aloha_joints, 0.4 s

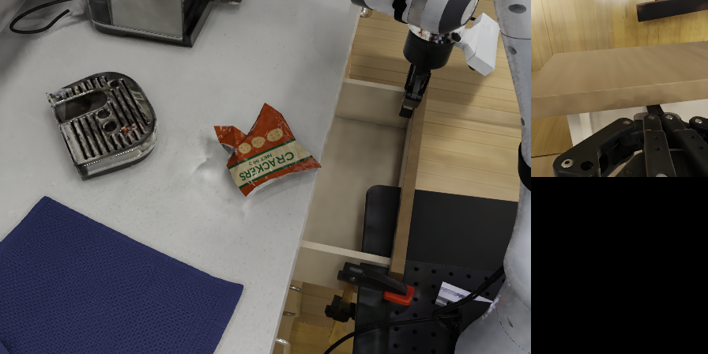R joints -36 33 -36 -130 49 145 -106, 469 138 136, -10 9 -99, -99 13 11, 0. Camera -391 252 968, 62 10 -77, 16 -99 0
[-0.629, 0.582, -0.622, -2.277, 0.862, 2.522, -1.849, 0.00]

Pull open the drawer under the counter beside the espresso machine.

[-0.674, 0.655, -0.719, -2.214, 0.688, 2.340, -1.742, 0.00]
